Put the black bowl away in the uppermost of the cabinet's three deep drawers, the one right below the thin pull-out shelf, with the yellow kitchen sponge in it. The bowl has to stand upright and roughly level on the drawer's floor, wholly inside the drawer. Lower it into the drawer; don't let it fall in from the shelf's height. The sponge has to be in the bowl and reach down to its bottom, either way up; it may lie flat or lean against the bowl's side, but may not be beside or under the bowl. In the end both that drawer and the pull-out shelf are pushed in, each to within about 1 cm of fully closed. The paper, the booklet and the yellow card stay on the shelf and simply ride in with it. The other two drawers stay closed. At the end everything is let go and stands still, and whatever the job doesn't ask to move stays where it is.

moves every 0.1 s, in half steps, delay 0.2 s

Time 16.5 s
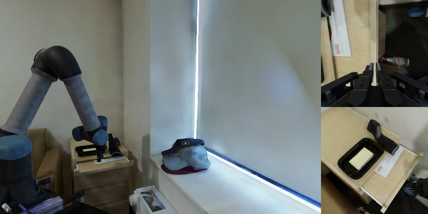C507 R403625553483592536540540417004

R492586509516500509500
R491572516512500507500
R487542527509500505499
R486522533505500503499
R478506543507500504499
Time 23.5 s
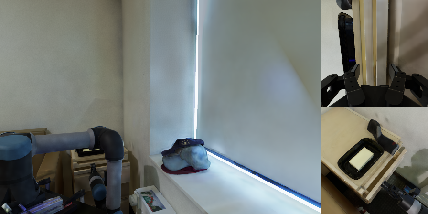C507 R385648576457498590499600502056

R530504524453500478500
R529508526442500472500
R524510523441498470500
R513514514448500473500
R505516507454500476500
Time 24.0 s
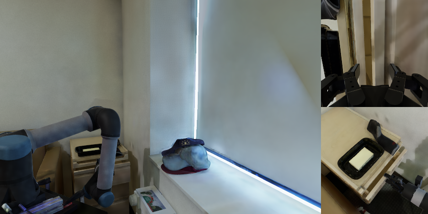C507 R392649582460536584515593468056

R499520502456500480500
R499520502456498480500
R498518499460500482500
R498516499466500483500
R506510490475500488500
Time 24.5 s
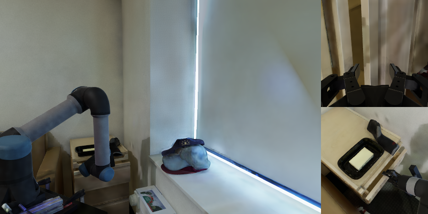C507 R393653583468568567529574439056

R512504479481500489500
R526498450486500492500
R536498428488500493500
R546496405485500494500
R550496398483500493500
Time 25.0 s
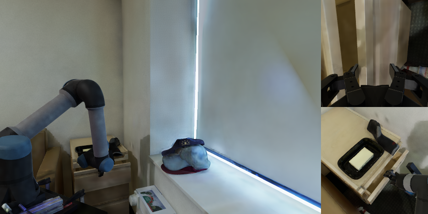C507 R396655577476583550536556425056

R554496391483500493500
R554498391486500492500
R554498391490502494500
R553500390491502495500
R550500398494502499500
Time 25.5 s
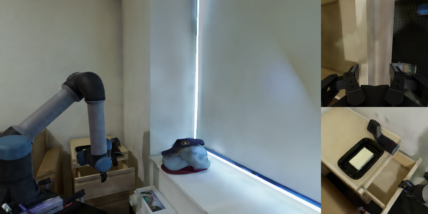C507 R406654554481589541539545420056

R547500403
R536500428496500500500
R525500447
R511500476
R505502487
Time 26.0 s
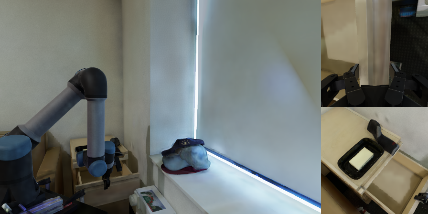C507 R416654534482591537539541418056

hold
hold
R500490500
R499476502
R494448510
R488428518
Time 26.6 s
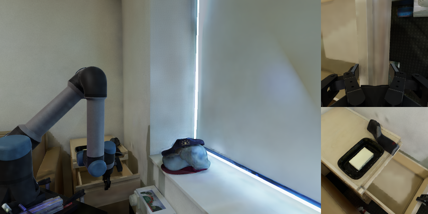C507 R417653532482591537539541418056

R469416542500500500495
R455418560500502500495
R437424584502502501488
R433424595503502499493
R428428604503502499487
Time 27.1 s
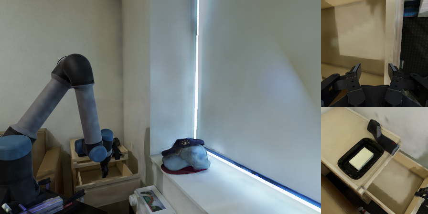C507 R411637540482591537538541417050

R428428604501502498494
R428434609502502501490
R429438614
R432450618502502501493
R434458619
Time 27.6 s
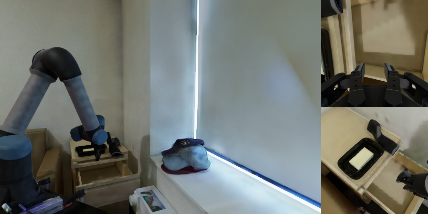C507 R397622561483591538537541417038

R445470607
R452480594
R468490565
R477496545
R491500520
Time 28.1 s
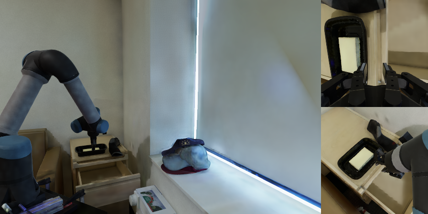C507 R382613587483591539536542417031

R494502510
R498504503
R498504503
R499504502
hold
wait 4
